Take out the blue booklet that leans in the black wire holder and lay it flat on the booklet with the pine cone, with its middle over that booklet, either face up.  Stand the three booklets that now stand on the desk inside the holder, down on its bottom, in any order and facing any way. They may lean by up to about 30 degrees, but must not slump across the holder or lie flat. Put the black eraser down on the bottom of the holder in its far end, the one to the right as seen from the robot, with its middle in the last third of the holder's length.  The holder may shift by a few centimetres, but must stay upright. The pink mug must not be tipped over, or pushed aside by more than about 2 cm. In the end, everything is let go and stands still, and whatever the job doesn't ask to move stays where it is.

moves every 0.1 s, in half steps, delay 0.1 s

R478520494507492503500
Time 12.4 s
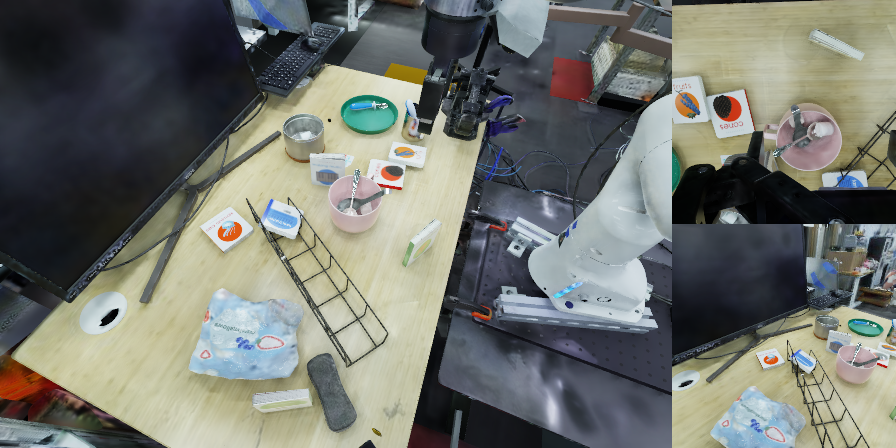C555 R540591362504600502460504408088e649508318

R457538488514484507500
R437556483522478509494
R430568479527474509494
R429572481529474510493
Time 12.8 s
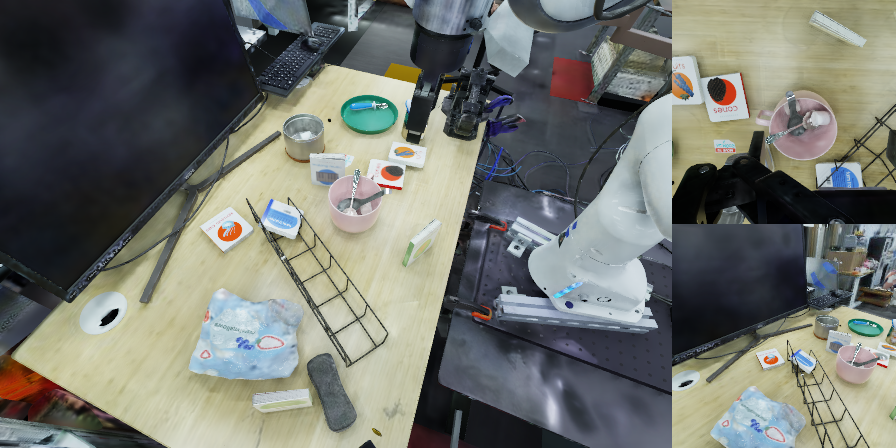C555 R533597360499599510468509406082e646507319

R428570483528476511500
R428568483528476511495
R428568483528476511500
R427568480528476511494
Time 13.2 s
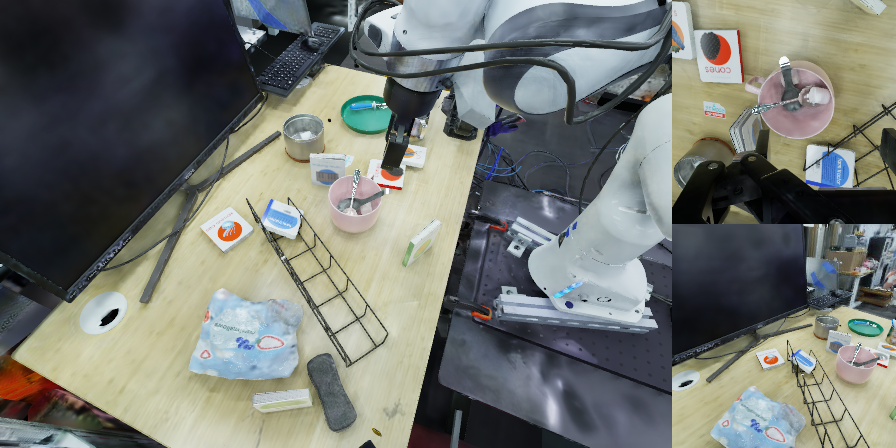C555 R522606357492597523480521404076e639505319

R426568482527476513500
R427568485527476513495
R426568487527476513500
R426568487525476512495
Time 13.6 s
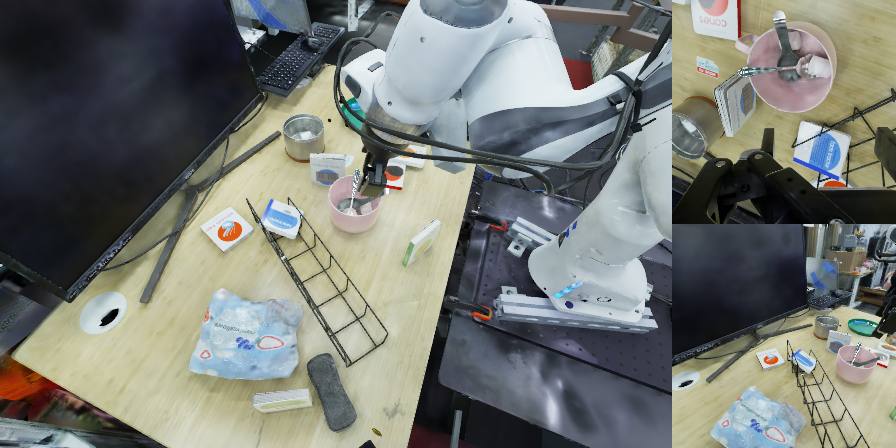C555 R511616353482592535491534406071e628504320

R424568483525476512500
R422568482523476511495
R417564479523476511500
R410564479521476512495
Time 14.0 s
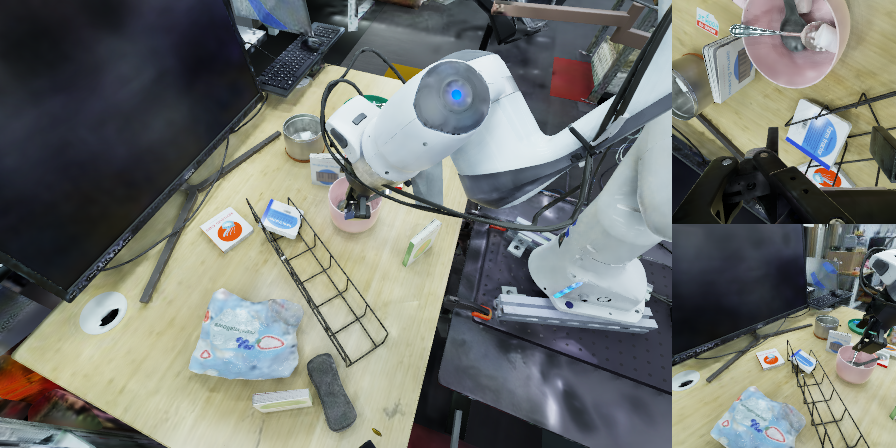C555 R503624351473585544500546411067e617503322

R407564477520476514500
R408568480520476514494
R409570485521478512500
R412576493519480511495
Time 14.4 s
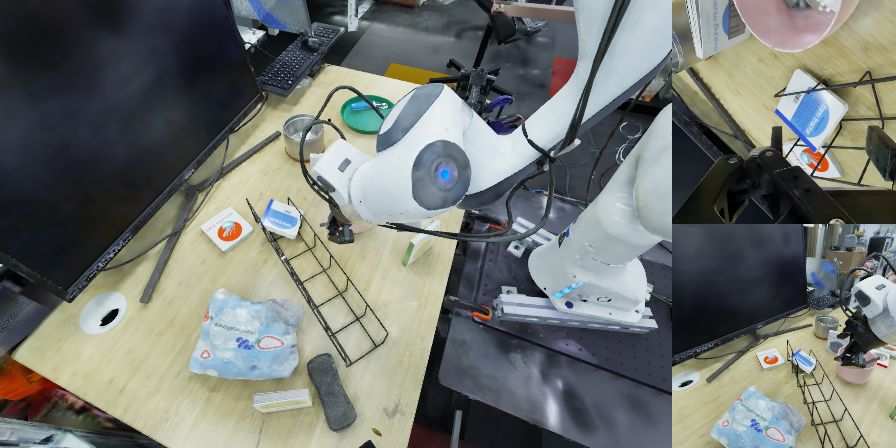C555 R493634348461578550509557418061e602506329

R417580497517484511500
R427580504512490508500
R438574508506496505500
R447564512
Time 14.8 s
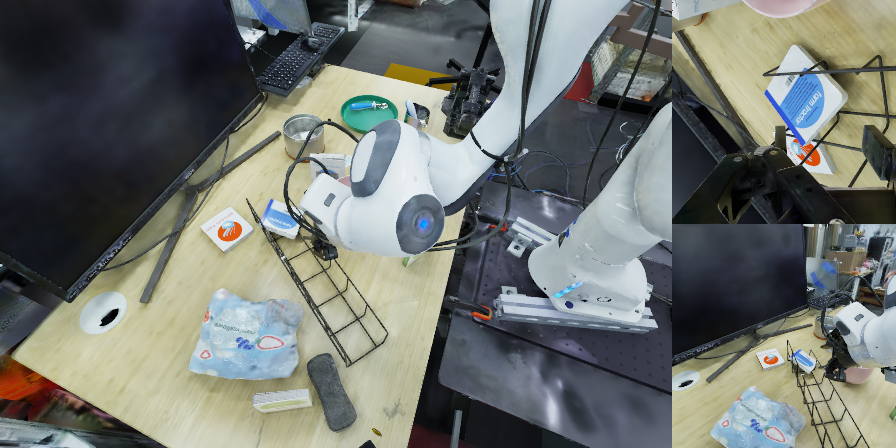C555 R483646348454572552513564424058e586512338

R461540512
R469530514
R473524514
R478520514
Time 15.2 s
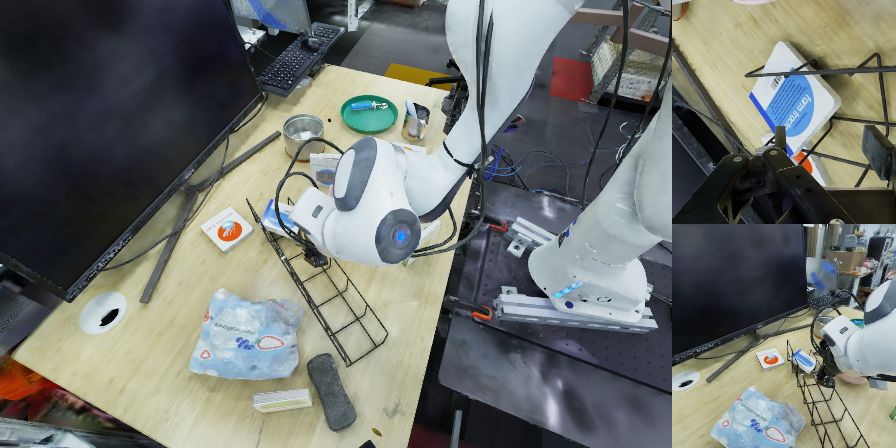C555 R479652349454572552514564424058e579517342

R480518513
R483516512
R483516512
R483514512
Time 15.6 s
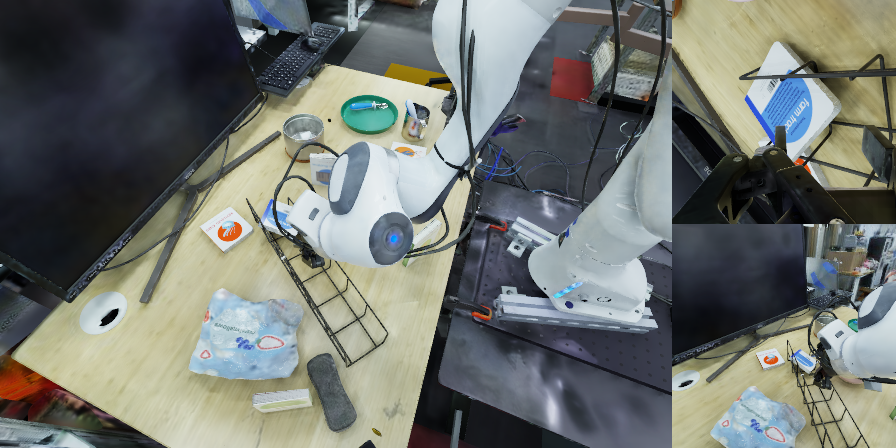C555 R478656350454572552514564424058e576520344

R483514512
R486510511
R488504507
R490500506
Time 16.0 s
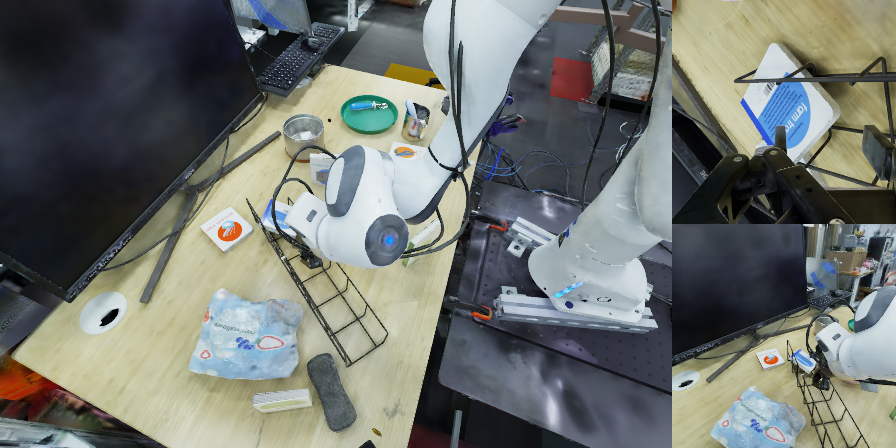C555 R477658351454572552514563424058e574521345

R491496505
R491494505
R493494505
R493496505
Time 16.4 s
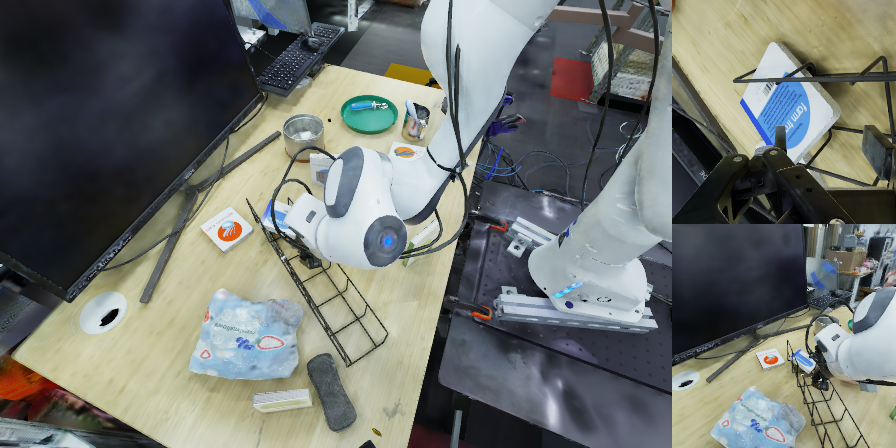C555 R476658351454571553513564424058e574521345

R496496503
hold
hold
hold
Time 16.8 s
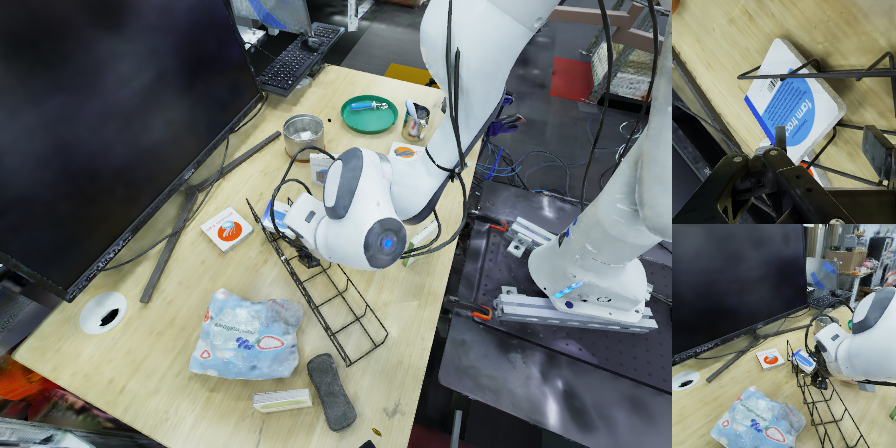C555 R476658352453571553512565425058e573522345

hold
R494510508
R487522518
R480532523
R476540526
R474544525
R473546524
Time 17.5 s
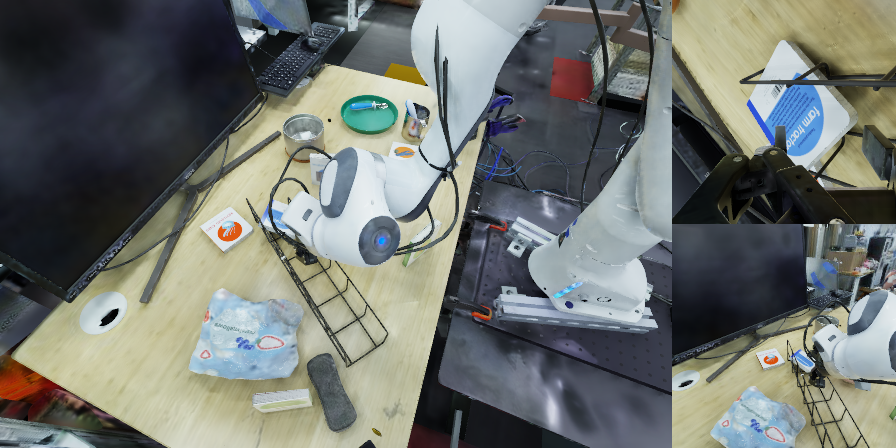C555 R473662356453570554512565425058e571525347

R479534516
R484522510
R489512504
R493504501
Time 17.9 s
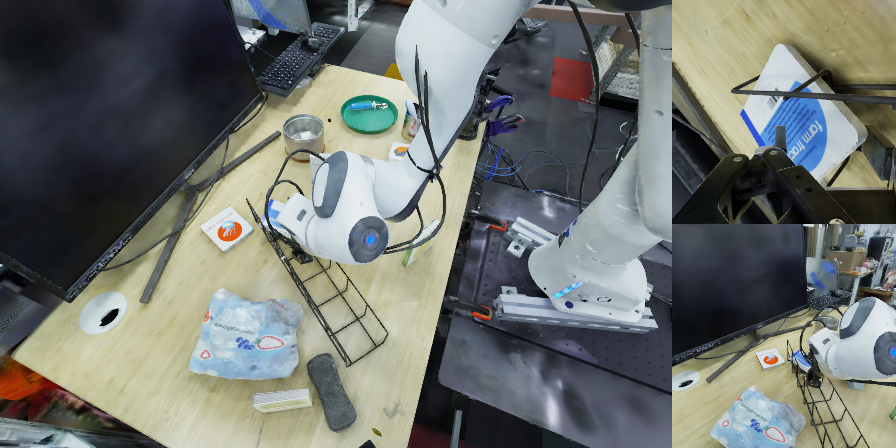C555 R471666358453570553512565425058e568528349

R496502500
R497502501
R502492505504504502494
R505480509508510506494
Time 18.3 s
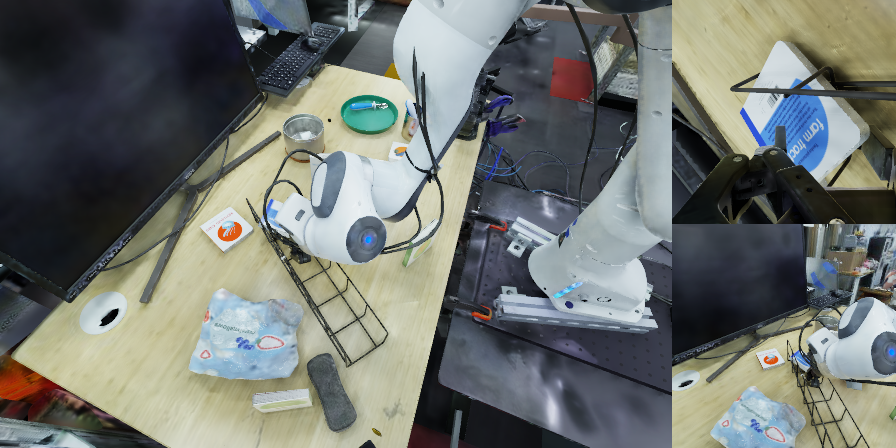C555 R470666359453570554512565425057e567528350

R508470511514516509489
R514464509514520511494
R519460507514522511489
R523456507514522511494
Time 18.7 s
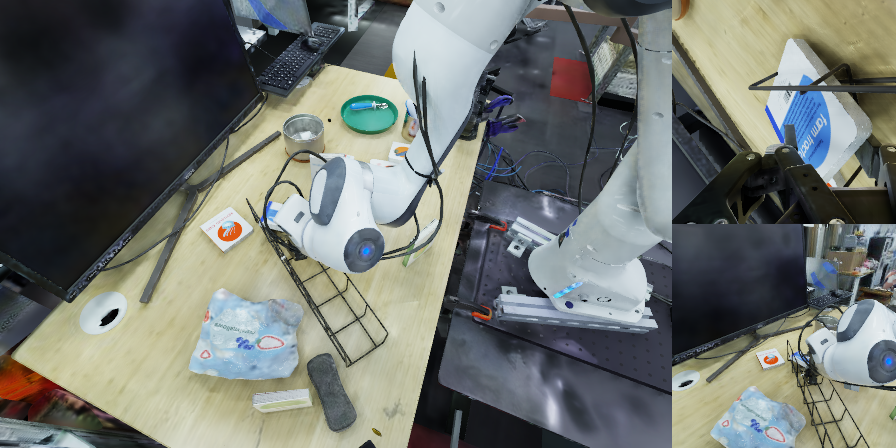C555 R470663361453564561504570429045e567528348

R524460510514522509489
R524466514512520508494
R523478513509514504490
R518490513504510502500
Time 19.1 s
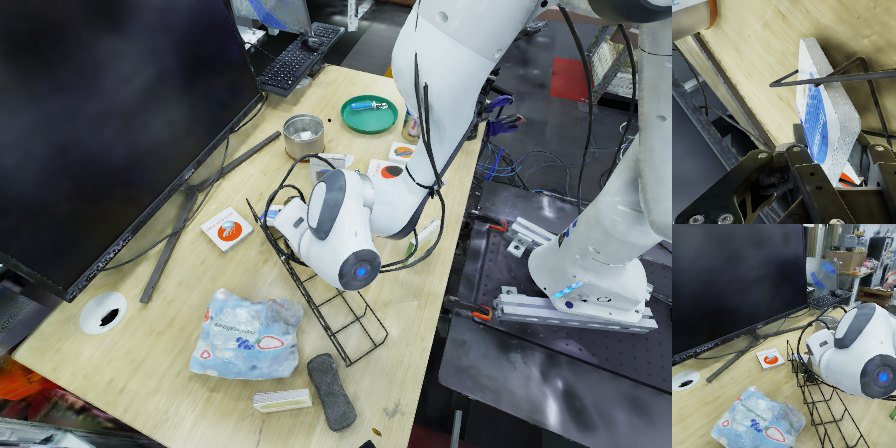C555 R470659362456556570493575435033e566528345

R514500511503506499500
R515504510501506498500
R514506507
R513508502
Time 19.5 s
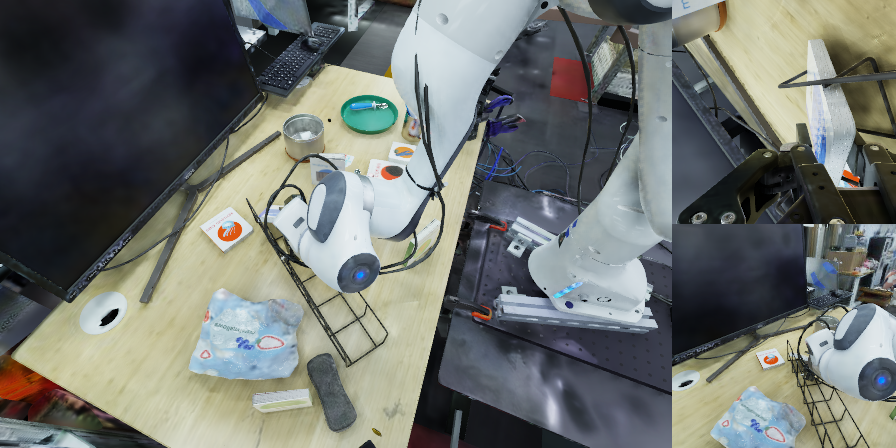C555 R470659363456555571492576435028e566528345

R512508499499504497492
R511508496499504497492
R510506498499504497473
R510506498499504497480
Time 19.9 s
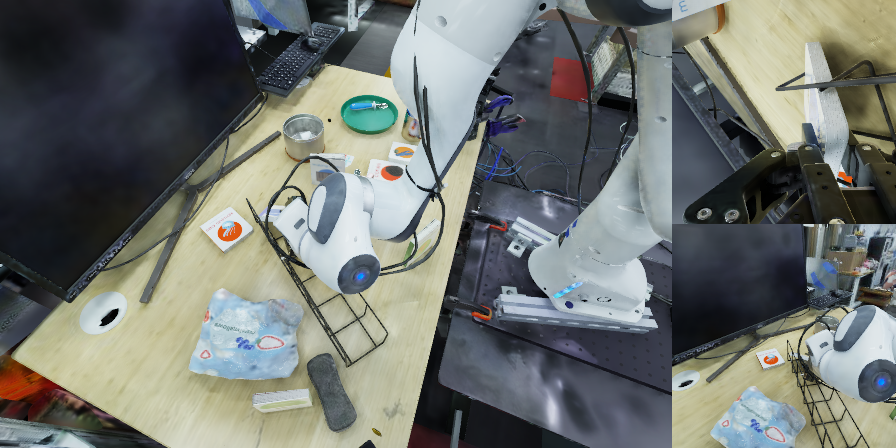C555 R470659363456555571492576435018e565529345

R509504500499504497482
R511504501499504497486
R511504501499504497486
R511504501499504497486
R509504500
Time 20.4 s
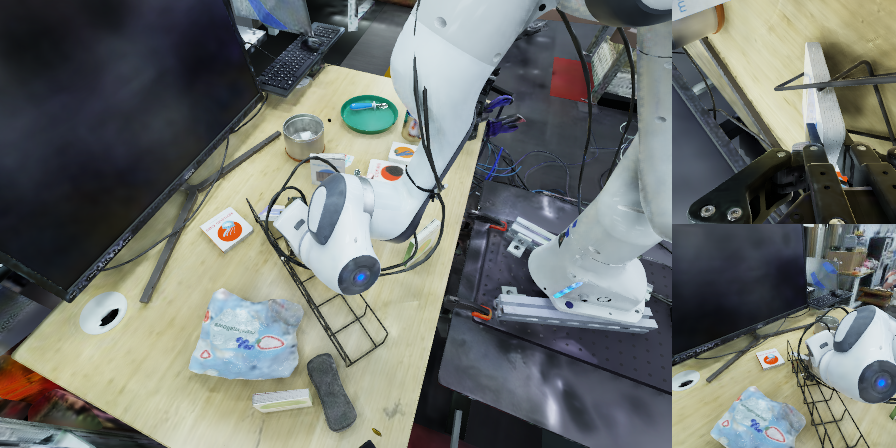C555 R470659363456555571492576435014e565529344

R509504500
R506504501
R504504500
R504504500
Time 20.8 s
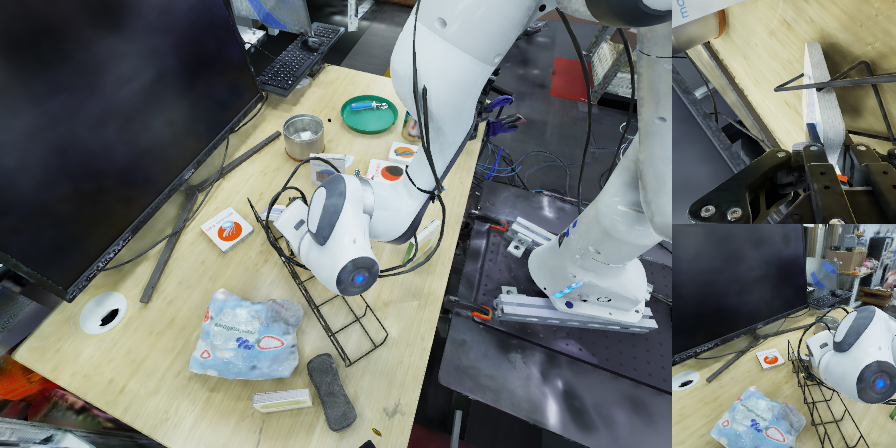C555 R471659363458556572491576436014e565529344

R504504500
R504504500
R504504500
R504504500
R504502500
R503502499
R503502499
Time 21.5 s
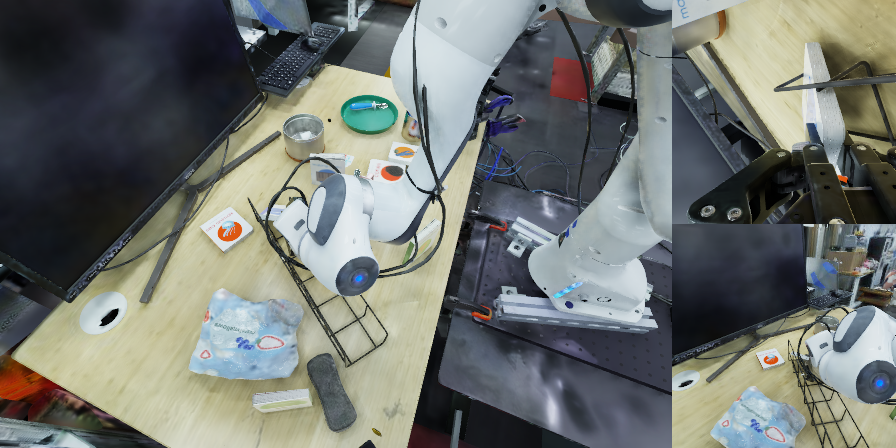C555 R471659363458556572491576436014e565529344

R499494497488504507490
R495484496477510515490
R494476495466514524490
R490468493461516530490
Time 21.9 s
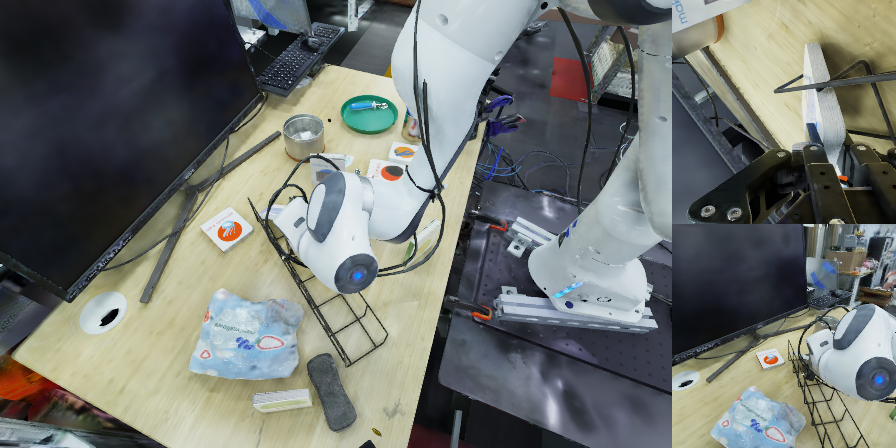C555 R471659363459558570486572432014e567528345

R491464491460518536490
R495460488464520542490
R497454488468518542490
R497450483473516542490
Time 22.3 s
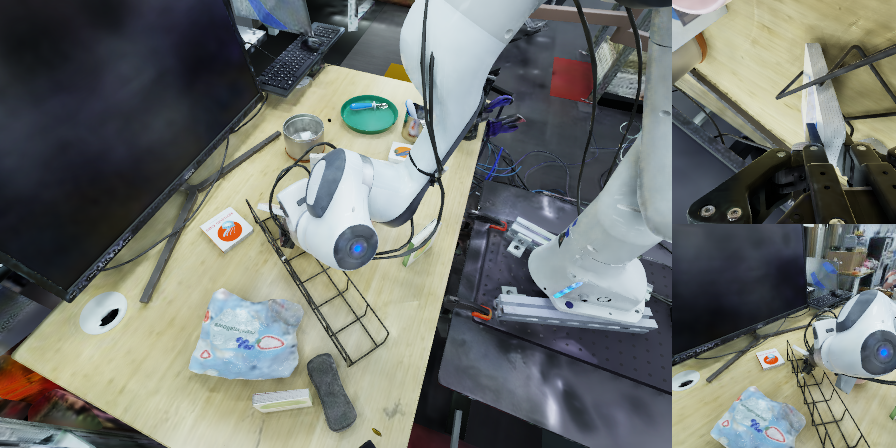C555 R470656364457564564467554423014e570525346

R495440482479512539490
R495430487486508533490
R493414492491504527490
R494402495494502522490
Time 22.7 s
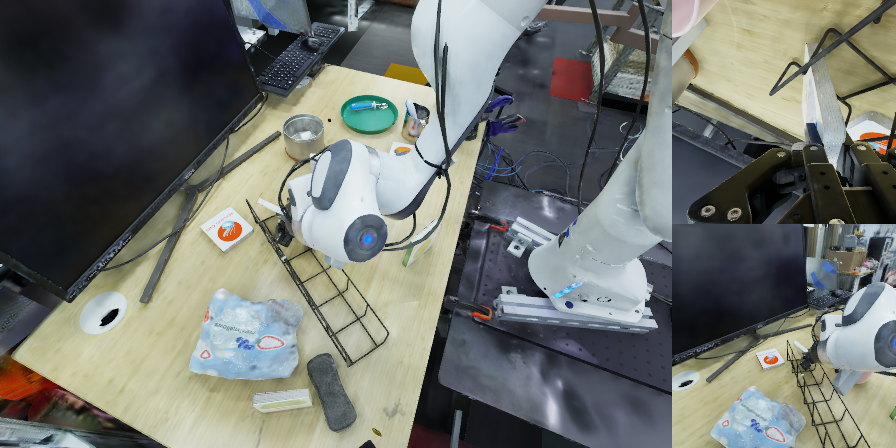C555 R470652361453564561454541421014e574522345

R496388498497500516490
R502380501498498513490
R523386516499514506490
R543396530499528502490
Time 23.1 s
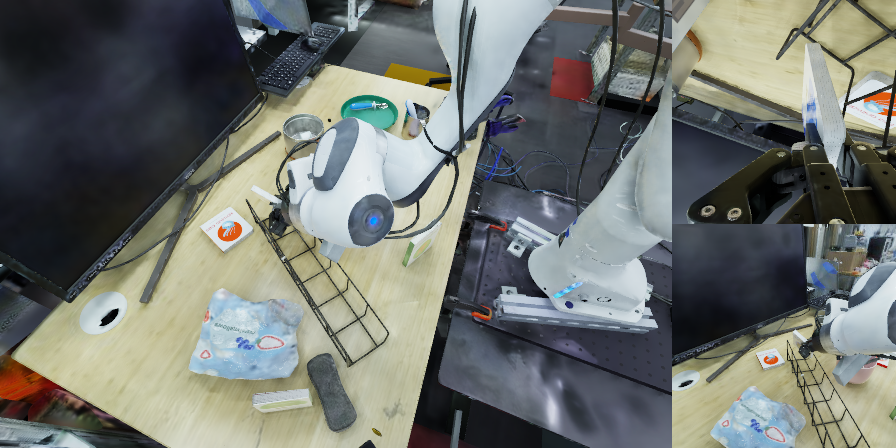C555 R469640361451564560450536421014e580516343

R560408542496540498490
R568414548497544496490
R571416555499548497490
R572418557500548496490
